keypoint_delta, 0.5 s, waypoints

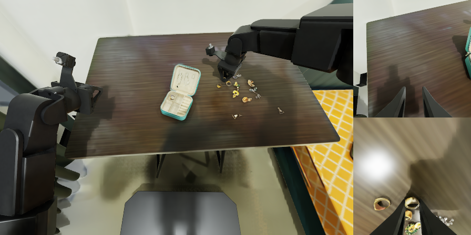R 201 473 464, -1 100 0, 59 1 81, 19. L -236 360 303, 22 57 79, 96 0 -27, 24. Base. Camera 486, 0 86 50, 100 0 0

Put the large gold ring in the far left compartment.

R498487490512500502503500488 L500500500505500499496500501 B500500500
